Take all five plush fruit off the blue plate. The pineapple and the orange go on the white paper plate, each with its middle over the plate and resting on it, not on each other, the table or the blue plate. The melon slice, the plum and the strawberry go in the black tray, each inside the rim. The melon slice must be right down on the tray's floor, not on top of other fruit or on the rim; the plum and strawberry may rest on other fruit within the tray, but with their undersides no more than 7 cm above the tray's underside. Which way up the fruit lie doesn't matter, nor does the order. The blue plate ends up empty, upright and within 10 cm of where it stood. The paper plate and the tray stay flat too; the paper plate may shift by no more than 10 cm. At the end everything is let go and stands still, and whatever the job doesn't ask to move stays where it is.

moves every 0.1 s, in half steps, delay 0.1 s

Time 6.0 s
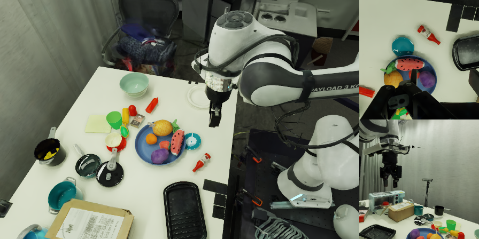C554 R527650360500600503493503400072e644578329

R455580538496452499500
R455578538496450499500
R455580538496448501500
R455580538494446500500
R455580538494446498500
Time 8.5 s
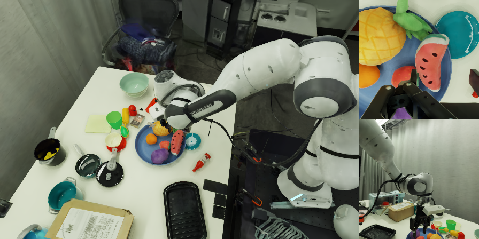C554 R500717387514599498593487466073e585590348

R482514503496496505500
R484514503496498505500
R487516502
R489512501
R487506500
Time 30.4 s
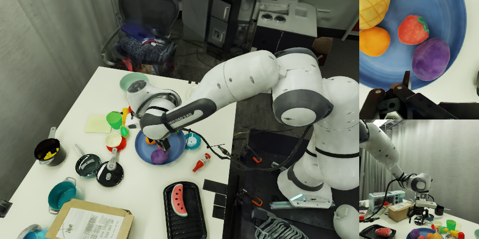C554 R479717368515598489572482433088e573598348

R484520497491510495500
R484520497493510496500
R486514498492508498500
R487514494492504498500
R488512492492504498500
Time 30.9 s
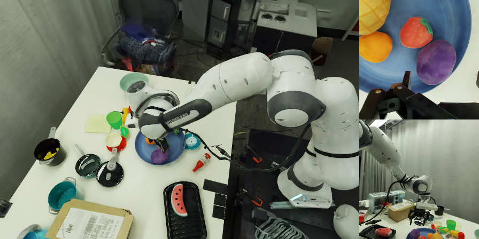C554 R478720370515598487568480430088e571600349

R486510491492502498500
R486508491494502498500
R486506491494502500500
R486504491494502500500
R486504491494502500500
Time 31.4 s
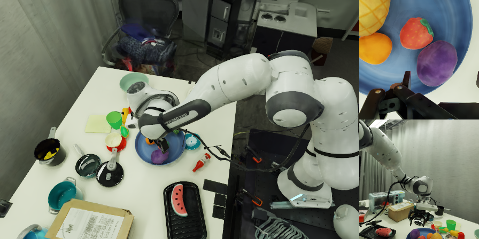C554 R478721370516598487568480429088e571601349

R486504491494502500500
R489504495
R493502496
R497502497
hold
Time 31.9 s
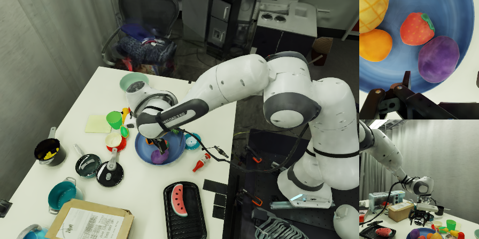C554 R476722369515598484566478428088e570602349

hold
hold
hold
hold
hold
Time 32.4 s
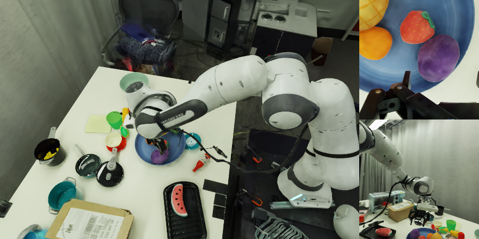C554 R476722369516597484567478429088e569603349

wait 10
R508528496
R513558493
R513560493
R507568492
R503566490
R499556489
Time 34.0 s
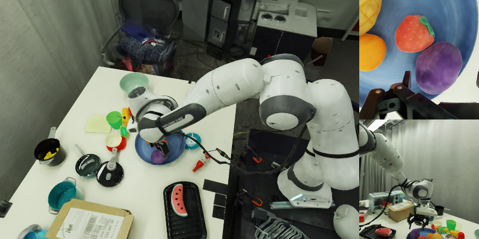C554 R479729368517597484567476429088e568604349

R499548491
R496536492
R494524494
R492516493
R492512493
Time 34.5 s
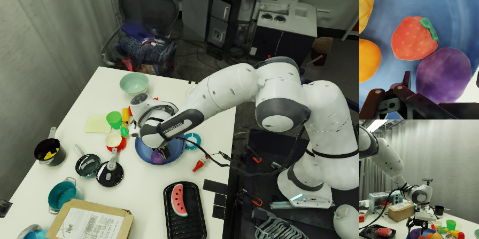C554 R480735367518597484567476429088e566606349

R492512493
R495512494
R499510497
R498506499
R497504501500500500460
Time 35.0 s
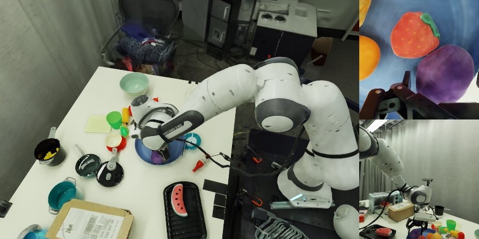C554 R479736366516597484567477429088e566607349

R497504501500500500460
R497504501500500500460
R497502501500500500460
R497502501500500500460
R498502499500500500460
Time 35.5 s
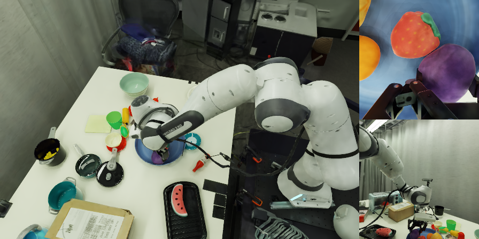C554 R479737366516597484567478429060e566607349

R497502501500500500460
R499502502500500500460
hold
hold
hold
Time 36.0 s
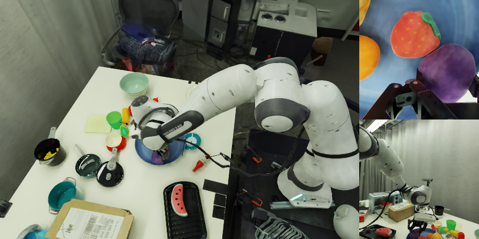C554 R479737366516597484567477429060e566607349

hold
R499484502
R499466502
R499438502
R502410501
R508392500
R513386500
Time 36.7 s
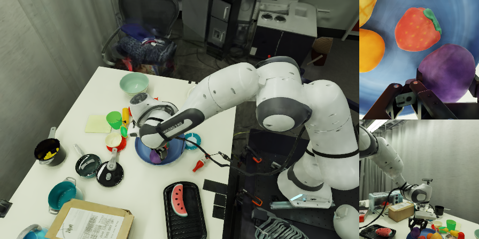C554 R477732367515598484568478430059e567605349

R516412501
R519442500
R519468500
R521482500502502494490
R521486500502502494490
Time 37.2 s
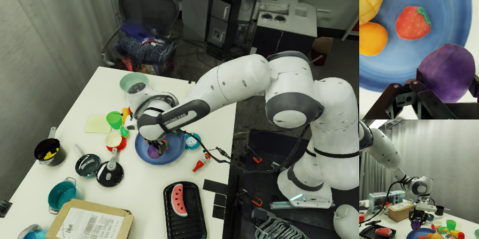C554 R476721366514598483568479430059e571601349

R520486502502502494490
R516486501
R512486502
R508488500
R506492500
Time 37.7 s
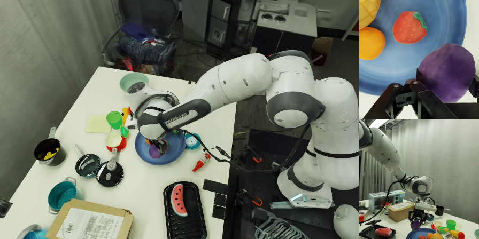C554 R478720367516597484567477430059e571601349

R505498497
R503502499
R501504498
hold
hold
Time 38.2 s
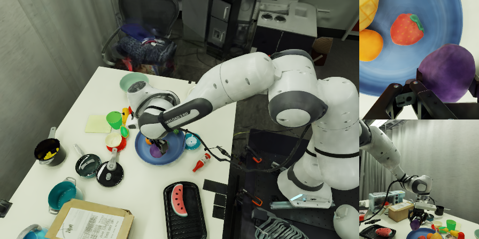C554 R479719366516597484567477429059e572600348

hold
R496502501
R496502501
R496502501
R496502501
R496502501
R496502501
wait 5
R508492480500498500490
R517480459502496501490
R529470436503490503490
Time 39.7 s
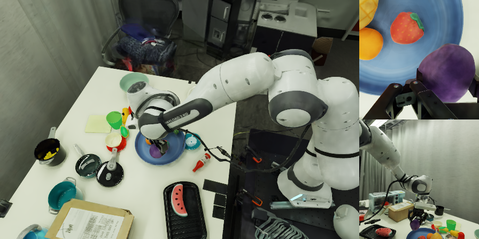C554 R479719366516597484567477430059e572599348

R537460421505488504490
R546454414505486504490
R550454413506486506490
R554460414506484506490
R558466415506484506490
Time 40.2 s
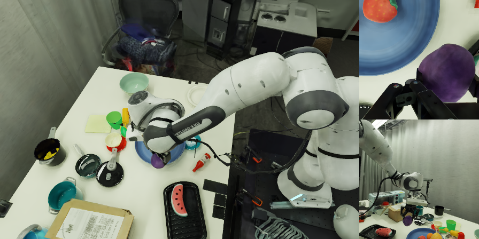C554 R482714351515598487573480435059e578594343

R557472417506484506490
R555478417506484506490
R555482417506482506490
R553484416506482508490
R553488416506482508490
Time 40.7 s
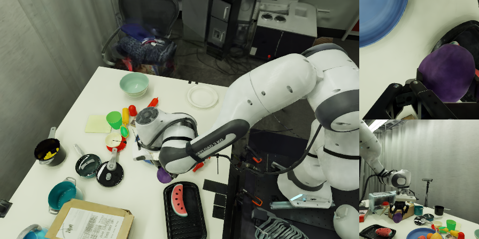C554 R490711334513599491581485443059e587587337

R551490417506482508490
R550490419506484508490
R550494419506484508490
R548498419506484508490
R548500421506482508490
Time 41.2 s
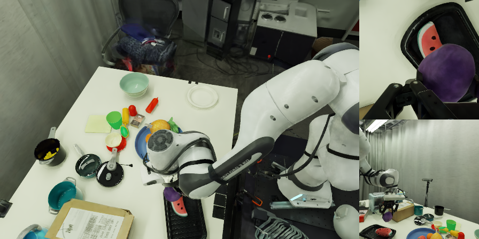C554 R497711317509600496588490453059e593584333

R545510422504484508490
R545516424503484509490
R542522427504484508490
R540534433504484508490
R537542436504486508490
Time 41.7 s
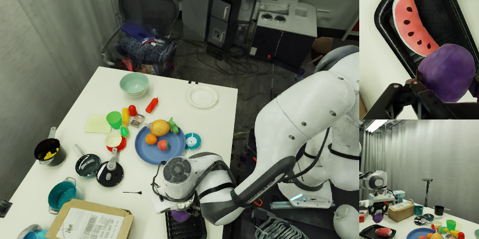C554 R504715301505600498593495464059e596583329

R528558450504486508490
R520568462502488507490
R512562476501492504490
R504560489
R497552495
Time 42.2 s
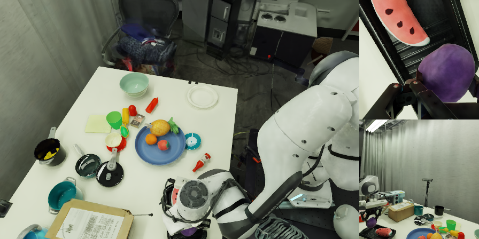C554 R510724292500600500596500472059e594584327

R495546496
R494540498
R494532500
R494526500
R493522502
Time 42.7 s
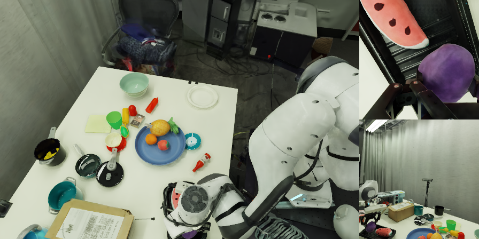C554 R510732291500600500596500472059e589587326

R492522504
R492524504
R492520506
R490516505
R490514505
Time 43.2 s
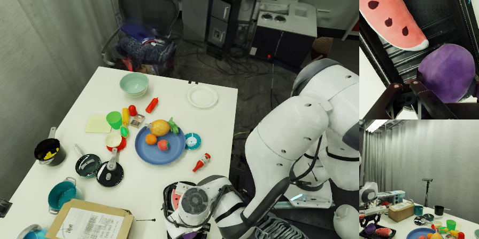C554 R511735290500600499596500473059e587588326

R490510505
R490508505
R490508505503502499524
R490506505503502499524
R491506503502502501524
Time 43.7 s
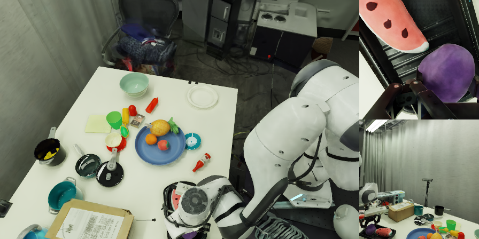C554 R511736291500600500596500472063e586588326

R492504500502500501516
R494502498502500501507
R497500497
hold
hold
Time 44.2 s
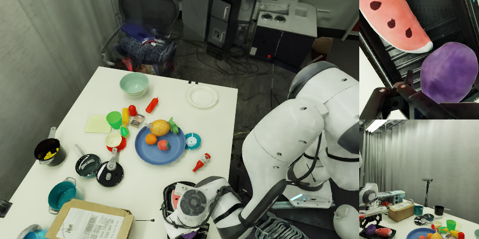C554 R509736291500600501596501472083e585589325

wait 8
R501476503
R501450503
R499424510500502500500
R497402516498506499500
R496398532498516499487
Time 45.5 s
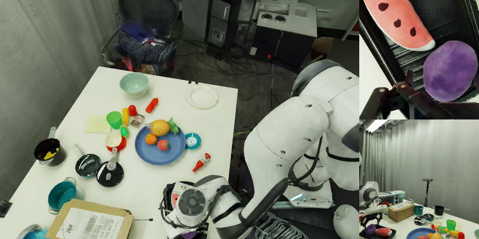C554 R508732292500600502596501471083e587587325

R494402546497522501487
R491420562497530501490
R490434572497534501500
R490452581496538501500
R486462584496540501500
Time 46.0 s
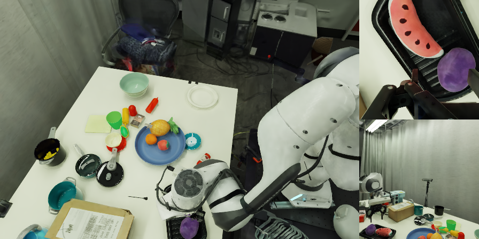C554 R504717302498600503590503457069e597583328

R486472586497540501500
R484478585497542503500
R482482584497542503500
R479484586497542503500
R477486587499542502500
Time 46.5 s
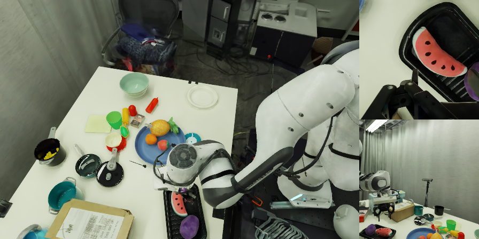C554 R500714319497600504577505436069e599582332

R475490587499542502500
R473492586499544502500
R471498587501544503500
R470502589502542501500
R468504590502542501500
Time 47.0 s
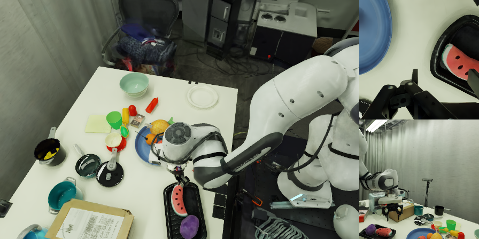C554 R496712335496600506556507417069e598582335

R467506592503542499500
R465506592503542499500
R465508592503542499500
R463510591503540499500
R463514591503540499500
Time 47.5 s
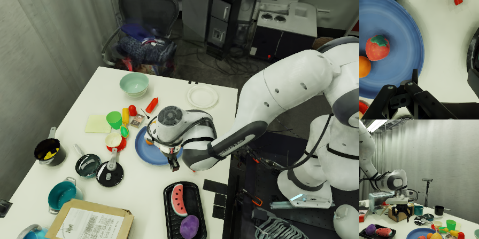C554 R491712352497600508531509405069e593584338

R463516591503540499500
R465524592503538499500
R466528588503536499500
R469530580503532499500
R474528563503526499500
